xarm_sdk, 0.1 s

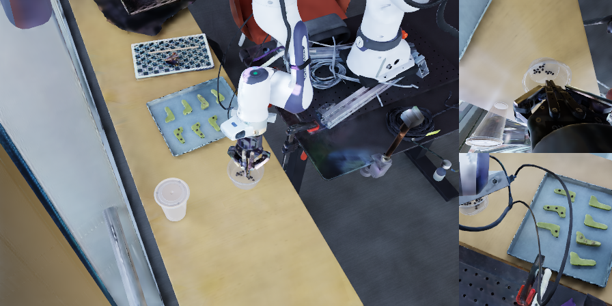R 506 176 50, 12 25 -96, -82 57 4, 6. Camera 849 869 1241, -22 -54 -82, -93 38 0
arm.set_servo_cartesian([506.0, 176.4, 49.8, 177.3, 15.9, -125.8])
arm.set_gripper_position(55)

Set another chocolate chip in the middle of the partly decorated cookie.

arm.set_servo_cartesian([515.7, 88.3, 96.9, 178.6, 10.1, -130.7])
arm.set_gripper_position(0)
